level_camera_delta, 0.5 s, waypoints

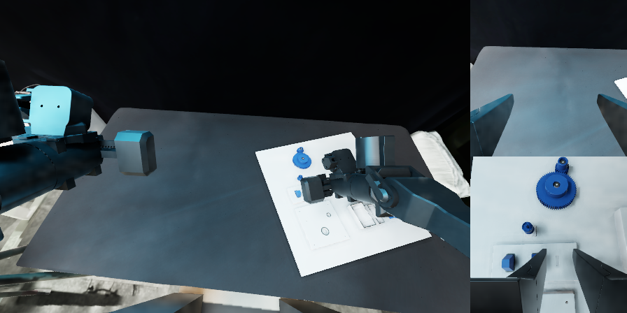R 249 478 224, -11 85 51, 98 0 21, 26. L -207 258 203, 6 64 77, 100 0 -7, 85. Camera 541, 0 84 55, 100 0 0

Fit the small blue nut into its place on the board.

R653502583493531499501 L500500500500500500501
